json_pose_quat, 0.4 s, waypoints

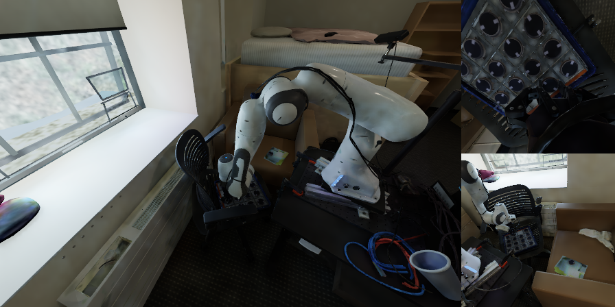R 458 214 -243, -3 -2 -100, -13 99 -2, 45. Camera 117 684 618, 44 -63 -65, -82 -57 0
{"arm": {"position": [0.458, 0.214, -0.243], "rotation": [0.017, 0.063, -0.998, 0.011], "gripper": 0.045}}

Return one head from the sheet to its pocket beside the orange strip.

{"arm": {"position": [0.463, 0.214, -0.252], "rotation": [0.017, 0.061, -0.998, 0.010], "gripper": 0.027}}
